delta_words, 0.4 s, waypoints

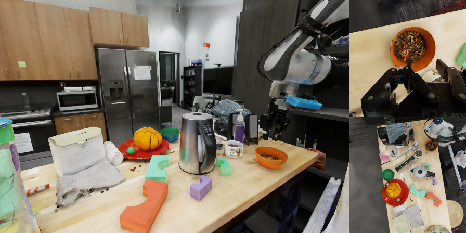R 388 254 591, -18 98 -9, -93 -20 -30, 53. Camera 370, -1 25 97, 100 2 0

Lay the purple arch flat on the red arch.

R left 155 up 61 near 106 tipaway 1 cw 26 tipright 5 open 10
